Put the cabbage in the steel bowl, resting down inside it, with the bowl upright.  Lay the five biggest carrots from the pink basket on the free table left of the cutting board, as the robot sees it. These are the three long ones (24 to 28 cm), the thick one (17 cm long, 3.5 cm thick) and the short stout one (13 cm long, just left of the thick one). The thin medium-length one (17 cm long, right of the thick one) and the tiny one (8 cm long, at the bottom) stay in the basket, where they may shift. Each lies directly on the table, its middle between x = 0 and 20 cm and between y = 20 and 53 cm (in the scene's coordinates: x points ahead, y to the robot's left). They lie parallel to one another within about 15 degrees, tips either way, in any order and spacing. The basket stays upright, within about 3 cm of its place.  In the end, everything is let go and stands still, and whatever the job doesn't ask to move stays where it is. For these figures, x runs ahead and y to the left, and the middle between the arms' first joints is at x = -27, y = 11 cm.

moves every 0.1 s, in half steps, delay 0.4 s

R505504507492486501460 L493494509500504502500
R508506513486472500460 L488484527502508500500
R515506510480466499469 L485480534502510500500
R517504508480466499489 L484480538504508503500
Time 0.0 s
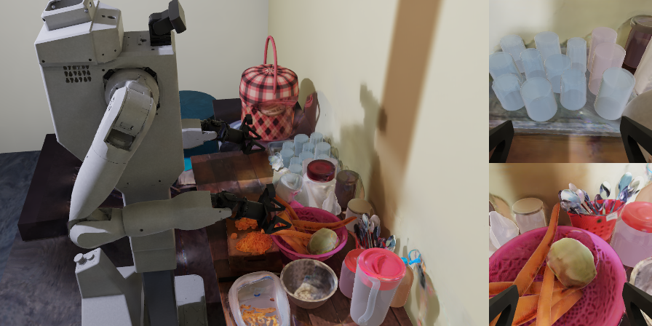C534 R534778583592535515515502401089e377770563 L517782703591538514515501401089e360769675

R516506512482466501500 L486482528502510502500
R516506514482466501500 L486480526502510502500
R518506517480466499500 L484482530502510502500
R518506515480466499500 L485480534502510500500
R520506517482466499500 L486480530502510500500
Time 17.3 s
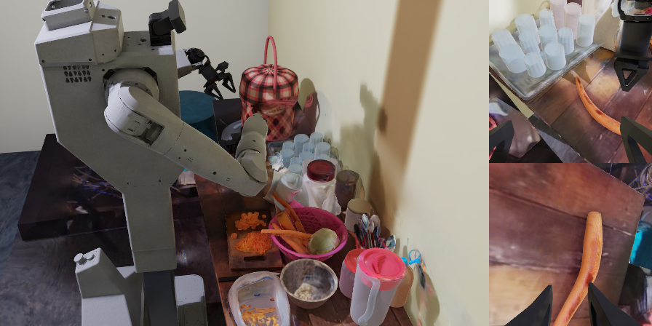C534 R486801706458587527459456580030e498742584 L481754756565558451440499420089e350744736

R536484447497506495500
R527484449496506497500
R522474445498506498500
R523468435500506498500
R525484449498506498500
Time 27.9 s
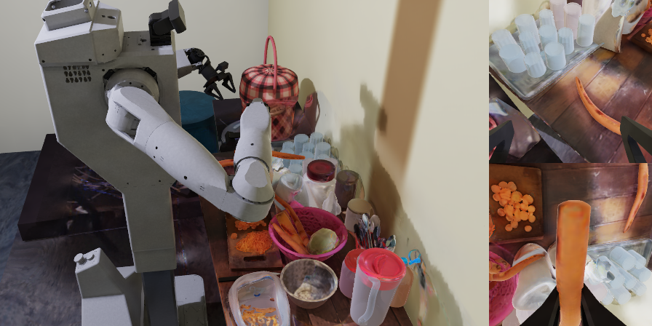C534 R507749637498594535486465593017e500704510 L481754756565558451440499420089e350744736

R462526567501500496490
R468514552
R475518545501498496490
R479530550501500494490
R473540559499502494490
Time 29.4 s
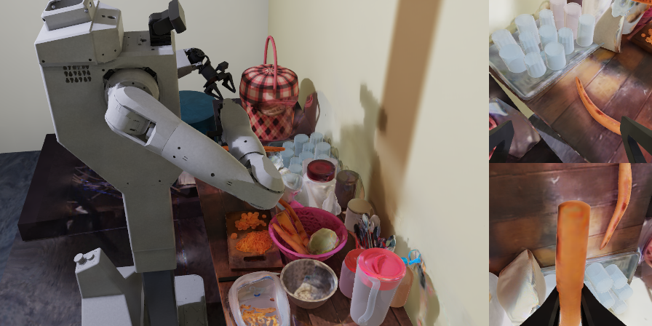C534 R490768672510593535485467593017e508726548 L481754756565558451440499420089e350744736

R472546542
R475556551498502498490
R478528539
R478526541503500496490e468544538
R479536548e458552542
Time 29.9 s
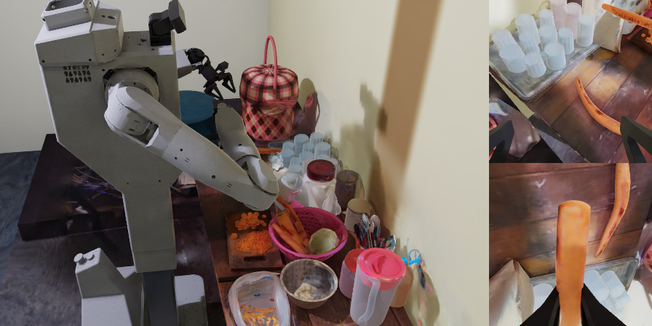C534 R488778681514593534485468593017e504734557 L481754756565558451440499420089e350744736

R470556552500502498490
R465538535
R474528541500498498490
R483536550501500496490e456542542
R484548554501502494490e445550549
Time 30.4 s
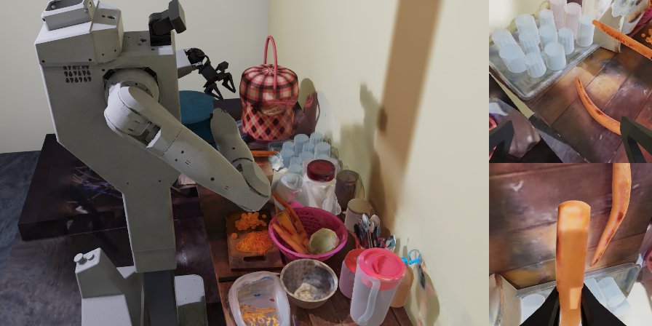C534 R485788691519592533486469594017e498743567 L481754756565558451440499420089e350744736

R466536540
R459544531500498502490
R476548539501500496490
R492550543501502494490e448536537
R485530534e446538525
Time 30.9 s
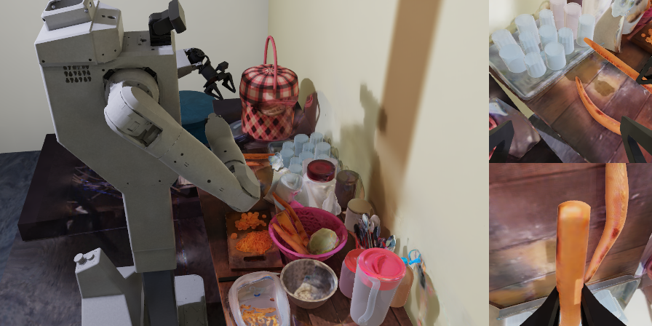C534 R481798701522592533486470594017e490751576 L481754756565558451440499420089e350744736

R475534519
R479540509
R493536507
R499524510e465522503
R497516510e461524505
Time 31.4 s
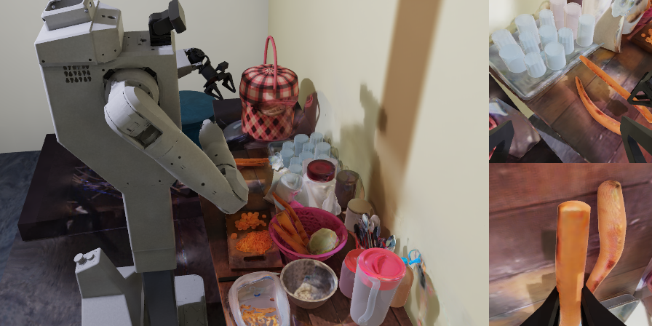C534 R477809708524591533486470594017e481758583 L481754756565558451440499420089e350744736

R489516508
R481520505
R491514509
R495512509e475514505
R495510507e473516504
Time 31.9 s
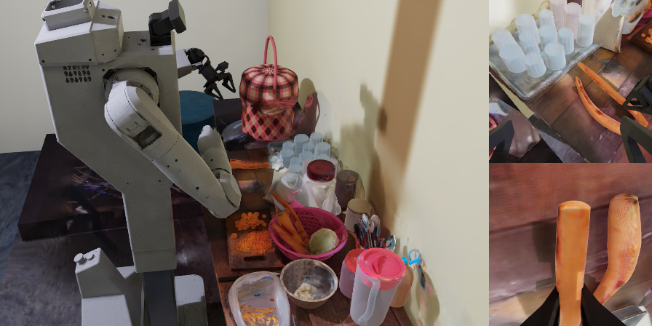C534 R478816708525591533486470594017e475762583 L481754756565558451440499420089e350744736

R493506507
R487504504500498500517
R495498505500498500517
R497496508500498500514
R497496506
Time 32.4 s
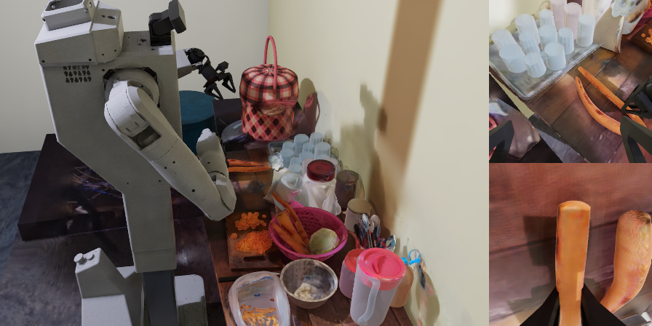C534 R477820709524592532487470595017e471764583 L481754756565558451440499420089e350744736

R497496506
R497498504
hold
hold
hold
